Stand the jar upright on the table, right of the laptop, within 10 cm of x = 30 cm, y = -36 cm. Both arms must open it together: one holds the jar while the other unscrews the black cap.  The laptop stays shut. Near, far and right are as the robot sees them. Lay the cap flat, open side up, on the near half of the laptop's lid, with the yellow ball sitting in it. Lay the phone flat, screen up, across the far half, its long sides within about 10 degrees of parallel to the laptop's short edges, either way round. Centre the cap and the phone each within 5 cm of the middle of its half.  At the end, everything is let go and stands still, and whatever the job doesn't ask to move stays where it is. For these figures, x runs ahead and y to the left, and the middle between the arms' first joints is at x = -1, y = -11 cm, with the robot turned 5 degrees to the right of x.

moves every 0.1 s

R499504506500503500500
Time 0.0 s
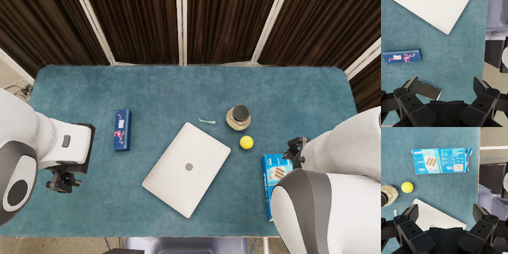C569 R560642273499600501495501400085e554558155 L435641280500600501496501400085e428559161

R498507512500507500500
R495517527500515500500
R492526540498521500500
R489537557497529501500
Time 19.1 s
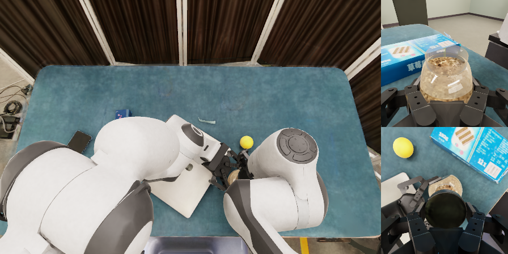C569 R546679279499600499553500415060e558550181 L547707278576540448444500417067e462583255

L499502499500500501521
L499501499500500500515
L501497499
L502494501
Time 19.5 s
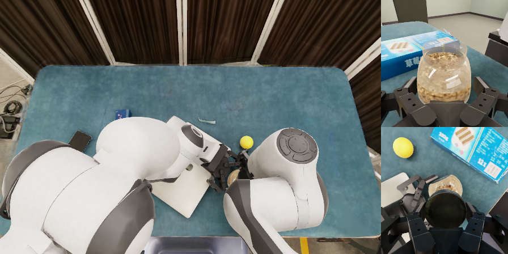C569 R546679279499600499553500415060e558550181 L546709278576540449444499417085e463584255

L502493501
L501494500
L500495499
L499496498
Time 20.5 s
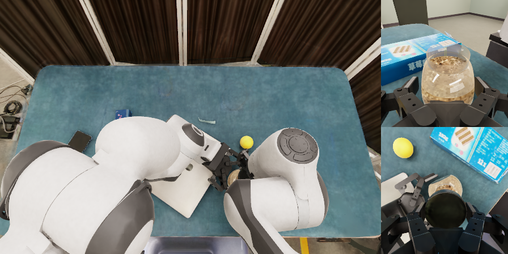C569 R546678279499600499553500415060e558550181 L547708279576540449444500417085e462583255

R497486507503494515490 L473487515
R493479511505491523490 L460482522
R490472514508488529490 L456468524494497497500
R489467515510487532490 L458455523489492494500
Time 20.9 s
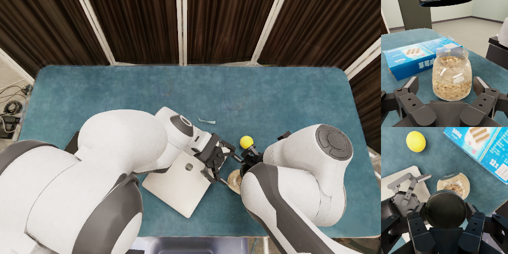C569 R547675282478598502559515421060e563551181 L540701286579535450447501415085e457581256

R487465514511487533490 L480448508480487488500
R485464515512487533490 L502446495474484484500
R485464516513488533490 L522448484469484481500
R485464517515488533490 L532451478466486479500
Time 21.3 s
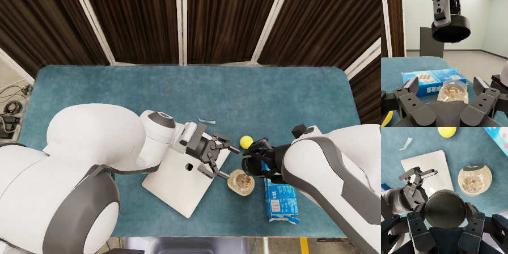C569 R545666286447584507559543432060e571552180 L540683288591507459460488409085e450578256

R486465517515489532490 L531449482465490478500
R487467517515491530490 L525446490466493478500
R490474516513493524490 L509451504474496483500
R492481514510495518490 L495457516482498489500
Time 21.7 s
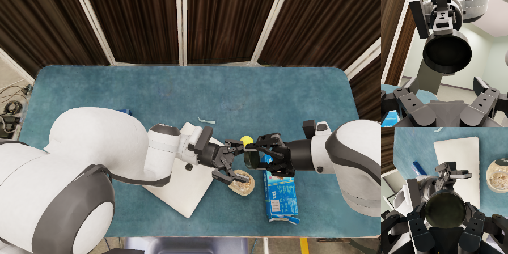C569 R543656289424564512548568445060e577553181 L548665284591476468461470413085e449578257

R493490512506497510490 L487468520489499495500
R494496510504499505490 L485474520494499498500
R494500508502499502490 L488479517496500500500
R495500507 L492481513
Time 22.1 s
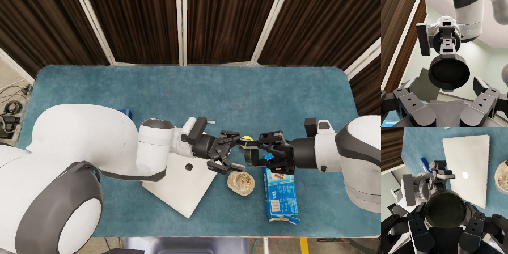C569 R542655290420559512546572448060e577553183 L544657290591470471461466414085e445577256

R496500506 L496488507
R497500507 L498494503
R498501505
R498502504
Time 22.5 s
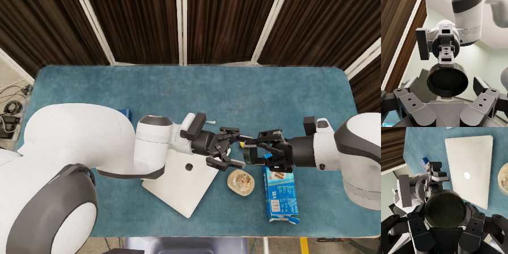C569 R541654292420558512545573449060e577553184 L543654291591470471461465415085e445575255

R499501502
hold
hold
hold
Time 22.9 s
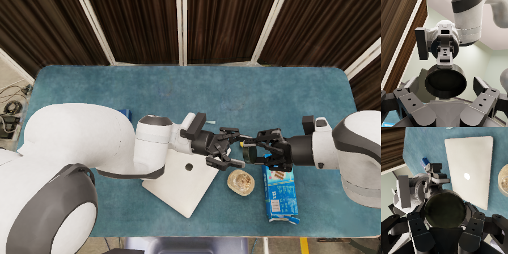C569 R541655292420559512545573449060e576553186 L543654291591470471461464415085e445575255

hold
hold
L500502499
L500502499
L500502499
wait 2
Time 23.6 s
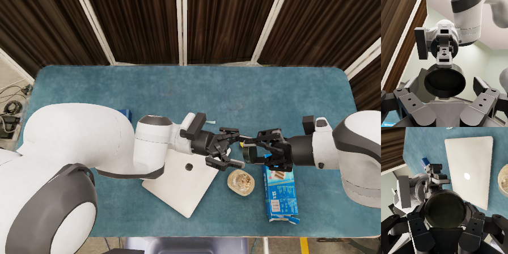C569 R541655292420558512545573449060e576553186 L543654291591470470460464416085e444575255

hold
hold
hold
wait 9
R500501498
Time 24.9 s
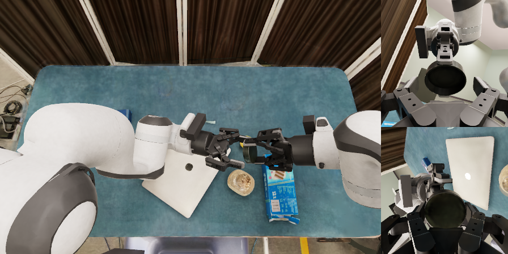C569 R541654292420558512545573449060e576553185 L543655291591470470461464416085e444575255

R500501498 L501500501501499500460
L501500501501499500460
L501499501501499500460
L500499500501500500460
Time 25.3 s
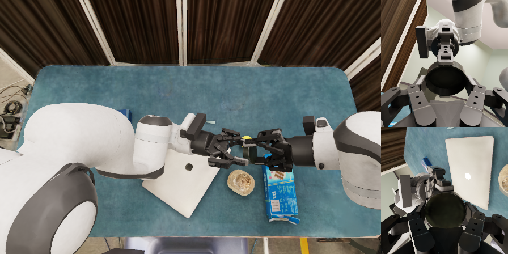C569 R541655292420558512545573449060e576553185 L543655291591471470461464416059e444575255

L500499501501499500460
L500499501501499500460
L500499501501499500460
hold
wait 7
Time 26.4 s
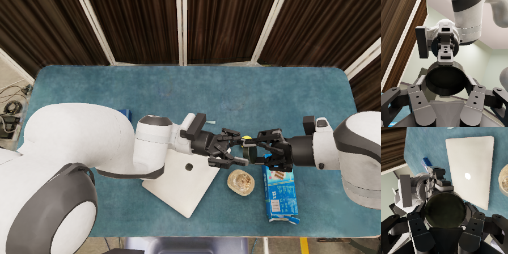C569 R541655292420558512545573449060e576553185 L543655291591471470461464415059e444575255

R500501500500501500525
R500501499500501500525
R500501499500501500525
R500501500500501500519
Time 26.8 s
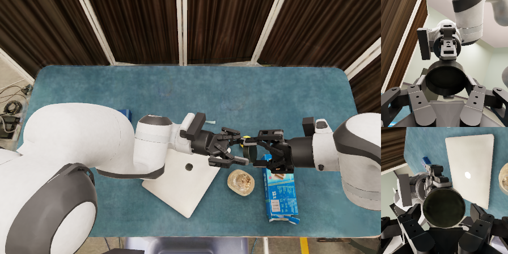C569 R541655291419558512544573449081e577553184 L543655292591471471462466414059e444575255

R501500503500500499507 L500498498
R502500504 L500498497497502500490
R502500504 L500499497497502500490
R502500504 L500499497497501500490
R502500504 L500499497
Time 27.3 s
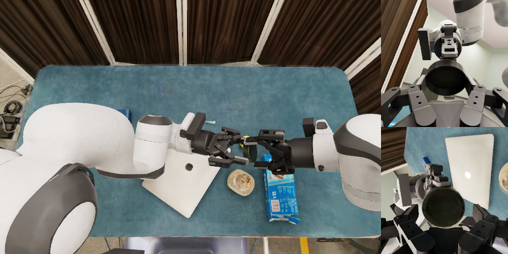C569 R541655291419558513544573449085e577553184 L543655292591471471462466414059e444575255

R502500503 L500499497
R501500503 L500499498
R501501502 L499499498
R501502501 L499499498
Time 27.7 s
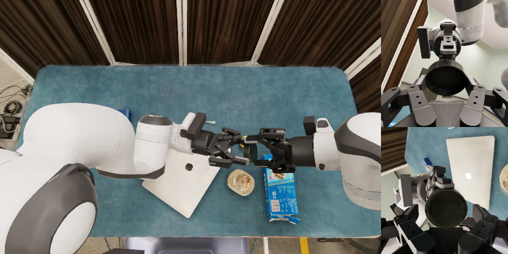C569 R541654292419558513544574449085e577553184 L543655292591471471461464415059e444575255

R501503500 L499499498
R506499499 L492502501
R512495498 L484505504
R520494500501497493500 L469513507499502507490
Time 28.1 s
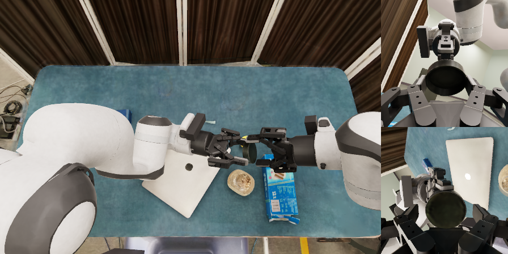C569 R543654292420559513546573449085e576553184 L542655292591471471462463415059e444575255

R526493501503495487500 L456522508497504514490
R522499507505491477500 L452529503494506527490
R515506512507488470500 L455531497492507537490
R508512517508485465500 L462530491491506544490
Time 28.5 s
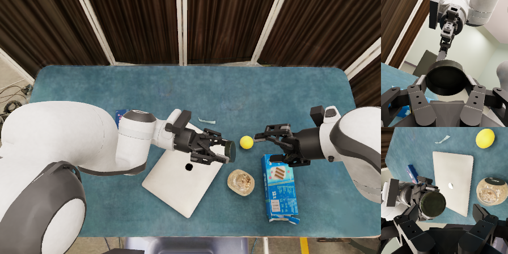C569 R550655295436577510567561457085e574552183 L529665294594491468468447422059e441572252

R504517518507482463500 L467527487491506547490
R506525520505480463500 L469527484491504548490
R510532522504478464500 L469529484491502548490
R514545527502474466500 L468531485492500548490
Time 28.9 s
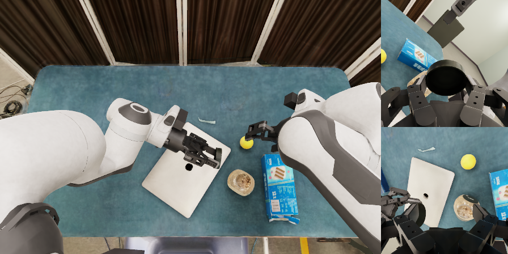C569 R550660300468595506592533478085e568551188 L521673290587531462496428431059e441563240

R516555531501472467500 L466532487492498548490
R516568535500468472500 L465532489494496547490
R515576538499465477500 L464532491495495547490
R514575536498467485500 L464531492496493547490
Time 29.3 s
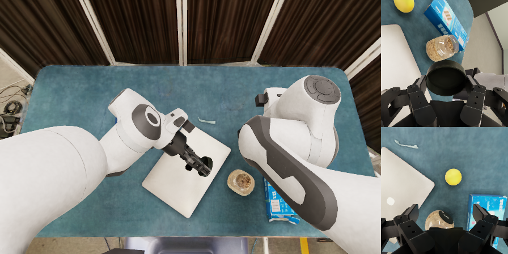C569 R553677308493600502599507508085e558552206 L511683286564565460535429439059e443558231

R513570533498470489500 L465530493497492547490
R509553527498477494500 L465530494500491546490
R506538521499483498500 L466529495501490546490
R503520514500490501500 L465531495504489545490
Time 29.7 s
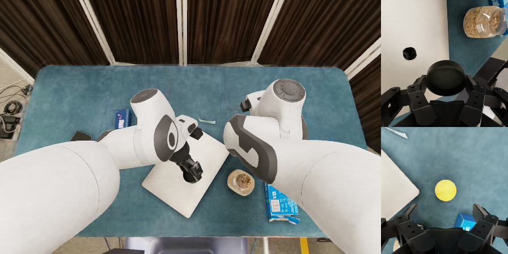C569 R555694315502600499595498530085e548558224 L501692282529587461572453448059e446557227

R503508509500495502500 L466533496505489545490
R502501505501497503500 L468540495506490540490
R501499503501498503500 L471548496507491536490
R500500502501499503500 L479550499506495525490
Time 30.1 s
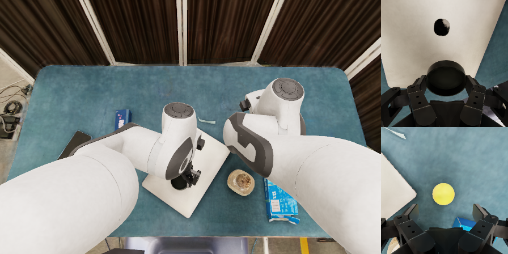C569 R556695317502600500595498533085e548559226 L492701277495594465590489457059e450558227

L486548501505498516490
L491539505503500508490
L493530508503501504490
L495518510503502502490
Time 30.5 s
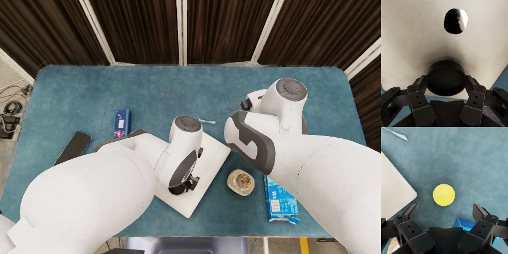C569 R556695317500600500594500533085e548559226 L489711275487593465592498461059e455562233

L497511511504503502490
L499506511504503501490
L499506511504503501490
L499506511503503501490
L499506511503503501490
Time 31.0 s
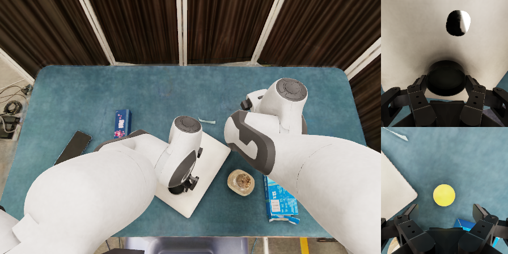C569 R556695317500600500594500533085e548559226 L489712276487593466592498460059e455562233

L499506510503503501490
L500506507
L500506504
L501505502
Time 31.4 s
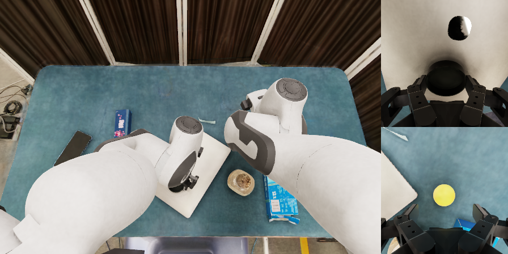C569 R556695317500600500594500533085e548559226 L488712277486594469591500458059e455562233

L501505502
L501505502
L501505502500499501526
L501505502500499501526
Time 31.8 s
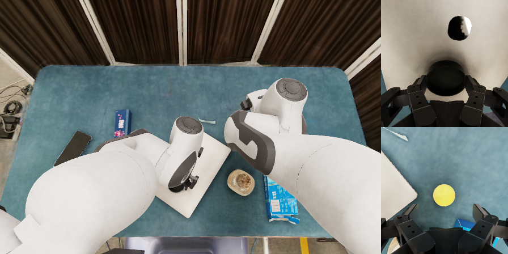C569 R556695317500600500594500533085e548559226 L488712277486594469591500458062e455563233

L501505502500500501526
L501505502499500500521
L501501501499500500509
L502498502
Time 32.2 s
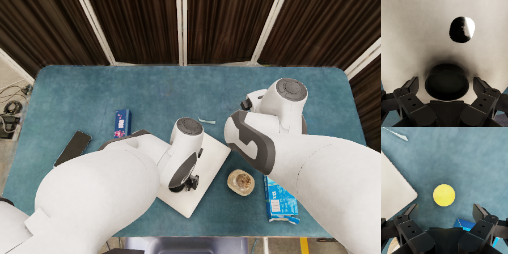C569 R556695317500600500594500533085e548559226 L488715277485594469591501458085e456564234

L502496502
L502496502
L502496502
L500497500
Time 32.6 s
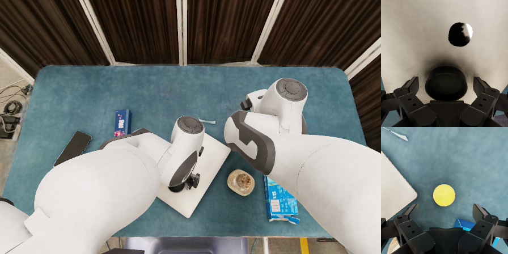C569 R556695317500600500594500533085e548559226 L489714279485594470591501458085e456564234

L499498497
L498499496
L498499496
L499499497
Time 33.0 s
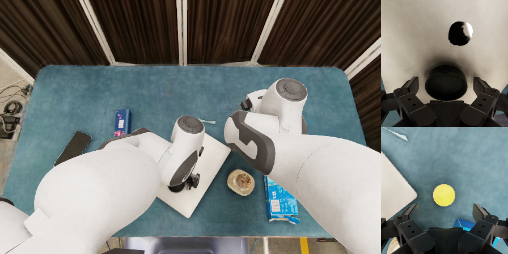C569 R556695317500600500594500533085e548559226 L489714278485594469591501458085e456564234

R499505500 L500492500
R497510501 L501485503
R496523501 L501469510
R496534502 L499454516
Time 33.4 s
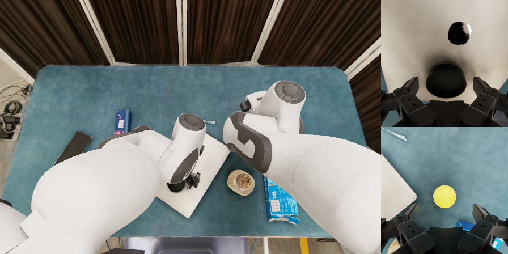C569 R555698317499600501595500532085e547560228 L489711279485593468591501458085e455563234

R497539502 L475454521504500498500
R500540502 L450461524506500497500
R501532503 L426474522508501496500
R500524504 L413485516508501496500
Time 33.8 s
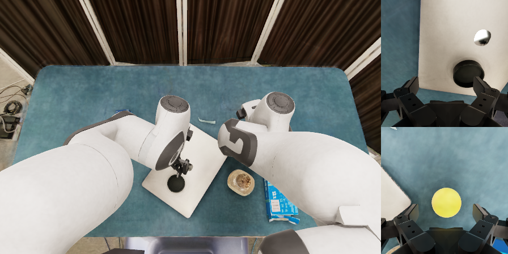C569 R555710316500600500595500532085e544565235 L476701289487595472592501460085e448559229

R499512506 L410492512509501495500
R498504508 L413495510510502495500
R497499509 L417495510510502495500
R497497508 L420495511510502495500
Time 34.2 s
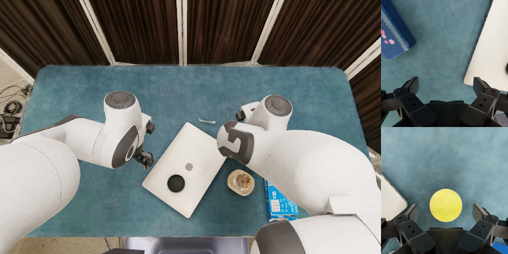C569 R556712316501600500595499532085e544566237 L449700295490597478592500461085e439556227

R497497507 L421494512510503495500
R497498506 L421494513511503496500
R498498505 L421494513511503496500
R499499503 L422494513511502496500
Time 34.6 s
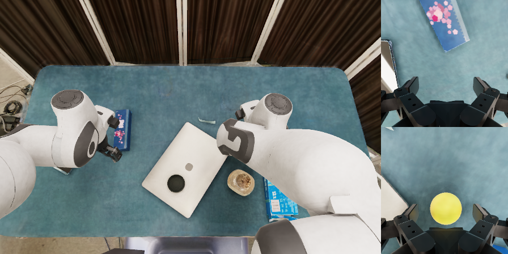C569 R555712317500600501594500533085e544566237 L422700301494599486592500461085e432555226

L424494514510502496500
L426496515510502496500
L435497517509501496500
L441499519508501497500
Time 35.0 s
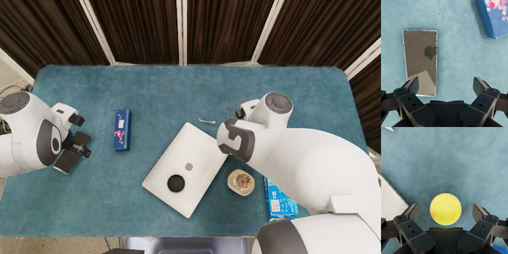C569 R555712317500600500594500533085e544567238 L399697304498600495592499461085e426555226

L456502518506501498500
L468505516505502499500
L483506513504502500500
L492506510503502500500
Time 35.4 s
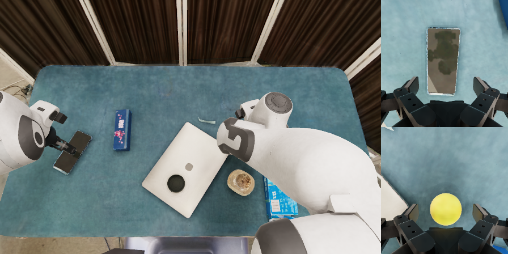C569 R555712317500600500594500533085e544567238 L389697307500600498592499461085e424556229

L498505507
L499504506
L500503506
L500503506
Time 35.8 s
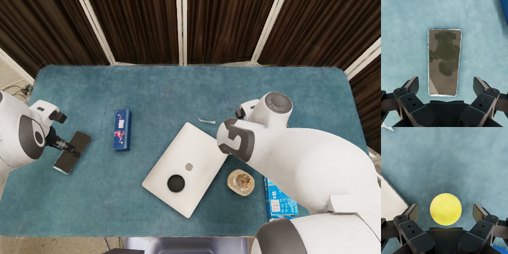C569 R555712317500600500594500533085e544567238 L389698307500600499592500461085e424557229

L500503505
L500503503
L501502502
hold
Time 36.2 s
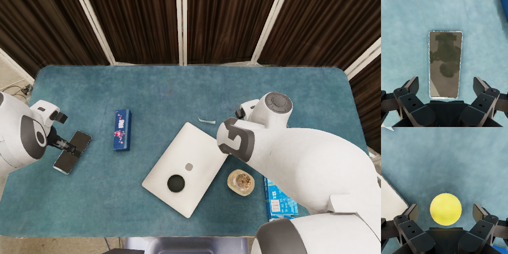C569 R555712317500600500594500533085e544567238 L389699308500600500592500460085e424557230

hold
hold
hold
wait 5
R500500500500500500460 L500504500
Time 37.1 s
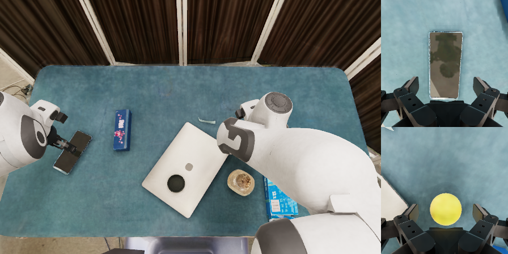C569 R555712317500600500594500533084e544567238 L389699309500600500592500460085e424557231

R500500500500500500460 L500510500
R500500500500500500460 L499522501500501500500
R500500500500500500460 L498533501500502500500
R500500500500500500460 L498541501
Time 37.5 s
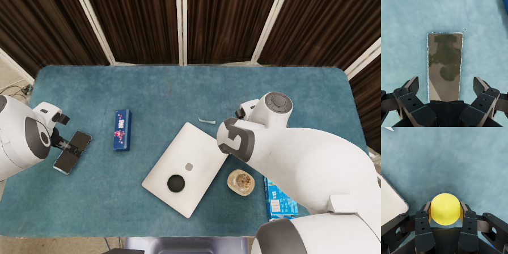C569 R555712317500600500594500533040e544567238 L389703309501600501591500459085e424559234

R500500500500500500460 L498544501
R500501500500500500463 L497537502
R500501500500500500463 L497529503
R500493500500500500463 L497520504
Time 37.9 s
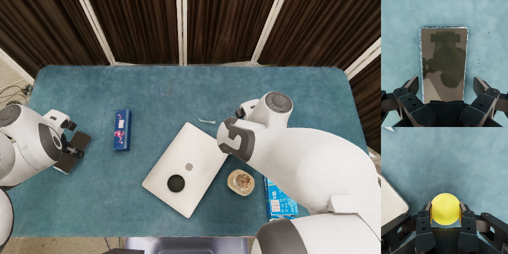C569 R555712317500600500594500533038e544566237 L389715308501600500591499458085e423564243

R500485500 L498514504
R500464500 L498508504
R500445499 L498504503
R496423495499500499490 L498501503
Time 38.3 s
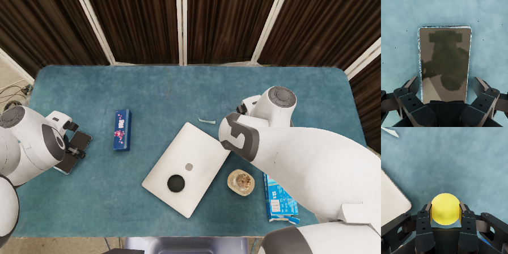C569 R555705319499600499594501534038e546564233 L389717308501600500591499458085e423566246

R491408490 L498500503
R469420475497504498490 L499500502
R450439462494507498490
R434466450492509497490
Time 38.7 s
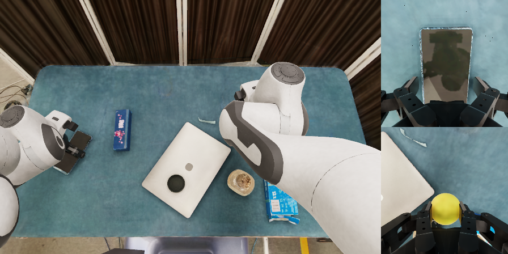C569 R545682315497600495596504529038e550556219 L389717309500600500591500458085e423566246

R427488444491509496490
R427500442490509494490
R431503443490510494490
R433500445491510494490
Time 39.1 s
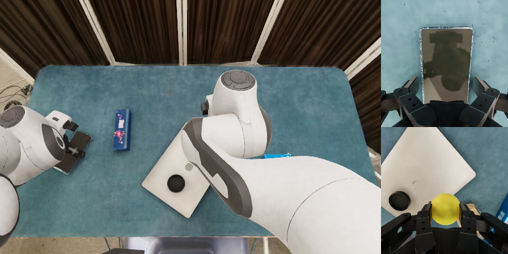C569 R519681299499599483598505520038e547554213 L388717309500600500591500458085e423566246

R433497447491511494490
R431498448491511495490
R430499450491512496490
R444520462493510496490
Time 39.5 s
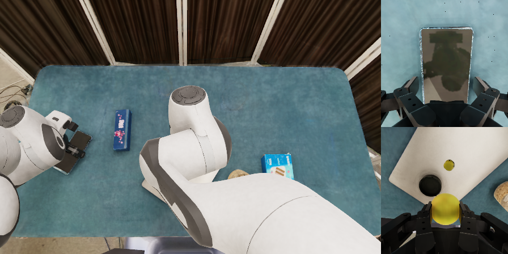C569 R496682283500596473599503511038e542554212 L388717309500600500591500458085e423566246

R460543474495508496490
R481556489497505496490
R494562500498504497490
R500551504500504497490
